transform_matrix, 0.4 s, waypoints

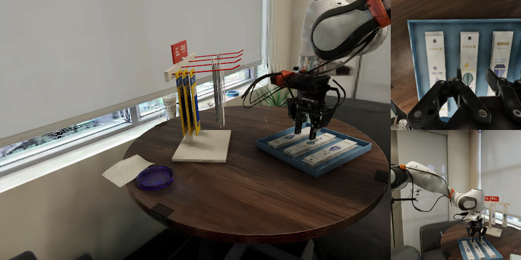R 573 -59 54, 3 8 -100, 96 -29 0, 47. Camera 302 626 386, 67 -63 -39, -71 -70 -9
matrix: 0.286 0.958 0.026 0.573 0.955 -0.287 0.079 -0.059 0.083 0.002 -0.997 0.054; gripper: 0.047

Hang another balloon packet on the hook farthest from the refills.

matrix: 0.286 0.958 0.001 0.568 0.958 -0.286 0.003 -0.061 0.003 0.000 -1.000 0.039
